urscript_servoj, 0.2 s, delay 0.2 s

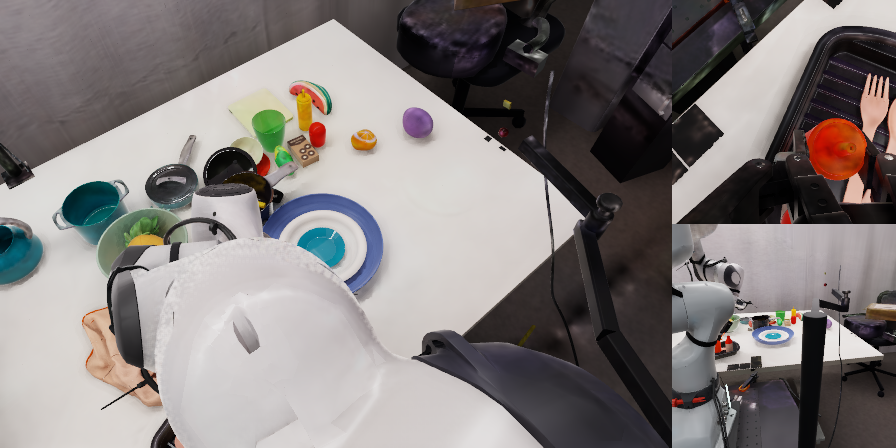R joints 31 7 -39 -138 23 116 21, 376 17 105, -38 35 -86, 71 71 -2, 33. Camera 142 11 857, 43 -34 -83, -63 -78 -1
servoj([0.5437, 0.1174, -0.6768, -2.4130, 0.4033, 2.0226, 0.3673])
rq_move(158)

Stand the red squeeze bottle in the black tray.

servoj([0.5344, 0.1889, -0.6623, -2.4091, 0.4745, 2.0804, 0.2958])
rq_move(255)
